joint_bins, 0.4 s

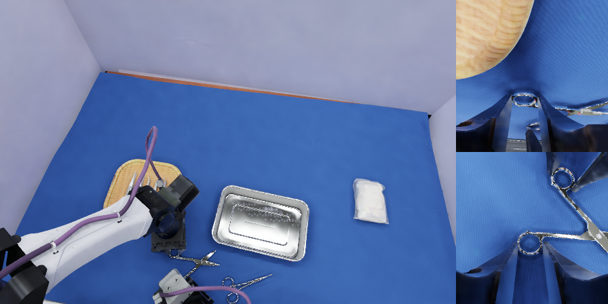R joints 81 107 43 28 24 16, 124 108 19, 50 67 -55, 80 -60 0, 27. L joints -30 101 57 -46 1 -44, 213 152 14, -3 0 -100, 25 -97 0, 28. Camera 143 -1 749, 45 7 -89, 17 -99 0

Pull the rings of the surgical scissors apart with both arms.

128 128 129 124 130 129 149 129 129 129 126 128 130 149
